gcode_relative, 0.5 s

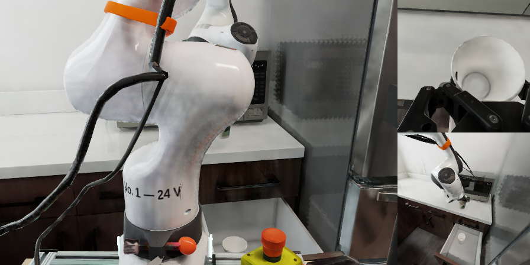R 607 -113 130, 62 14 -77, 21 -98 0, 79. Camera -445 -66 443, 94 2 -34, 2 -100 -1

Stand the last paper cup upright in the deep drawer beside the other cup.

G91 G1 X-68.5 Y-96.5 Z-2.4 A0.1 B-0.1 C-6.4 S79.3
